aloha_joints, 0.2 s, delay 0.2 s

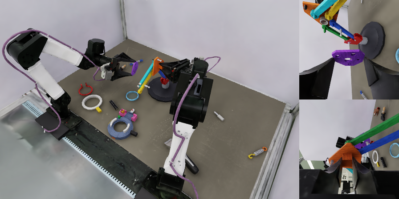R joints 18 109 60 50 -58 89, 379 -12 228, 25 97 0, 1 0 -100, 21. L joints -5 78 31 26 62 90, 335 141 173, 35 -92 -18, -38 3 -92, 68. Camera -230 -399 776, 54 42 -73, 60 -80 -1
[-0.086, 1.369, 0.532, 0.455, 1.082, 1.568, 0.79, 0.314, 1.911, 1.051, 0.870, -1.004, 1.550, 0.24]

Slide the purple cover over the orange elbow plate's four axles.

[-0.150, 1.612, 0.699, 0.854, 1.279, 1.583, 0.31, 0.314, 1.911, 1.051, 0.870, -1.004, 1.550, 0.01]
